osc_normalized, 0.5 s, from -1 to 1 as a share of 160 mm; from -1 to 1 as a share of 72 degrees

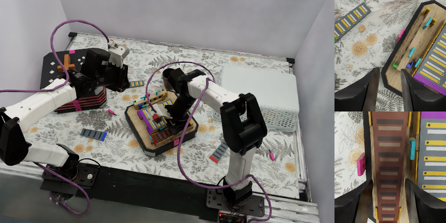R 215 -50 96, -30 39 -87, 78 63 1, 37. L 315 154 202, 74 -36 -57, -37 -92 10, 24. Camera -328 -114 988, 56 9 -82, 17 -98 1

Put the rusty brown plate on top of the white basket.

[-0.002, -0.001, -0.005, 0.000, 0.000, 0.000, 0.17, 0.003, 0.008, 0.009, -0.001, -0.001, 0.005, 0.48]
